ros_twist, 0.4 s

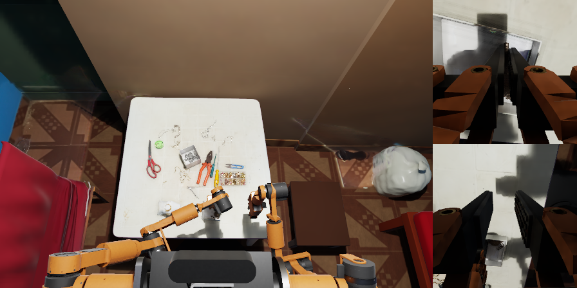R 316 -180 144, 0 0 -100, -100 -9 0, 23. L 360 -21 17, 1 0 -100, 13 -99 0, 4. Camera 29 6 1496, 42 -2 -91, 0 -100 2

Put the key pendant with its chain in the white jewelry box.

right_twist: {linear: {x: 0.000, y: 0.000, z: 0.000}, angular: {x: 0.00, y: 0.00, z: 0.00}}
right_gripper: {position: 0.025}
left_twist: {linear: {x: 0.000, y: 0.001, z: 0.028}, angular: {x: 0.00, y: 0.00, z: 0.00}}
left_gripper: {position: 0.003}
